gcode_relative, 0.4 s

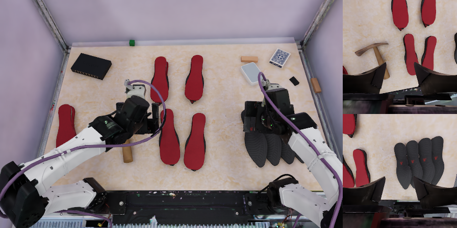R 246 -260 128, 58 3 -81, -4 -100 -6, 88. L 251 142 147, 69 -16 -71, -10 -99 12, 88. Camera -165 15 956, 49 3 -87, 1 -100 -3

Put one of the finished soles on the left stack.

T1 G91 G1 X16.5 Y-2.2 Z-21.5 A-7.6 B-2.8 C6.1 S87.6
T2 G91 G1 X27.8 Y-56.3 Z-61.7 A6.6 B1.3 C4.4 S87.6
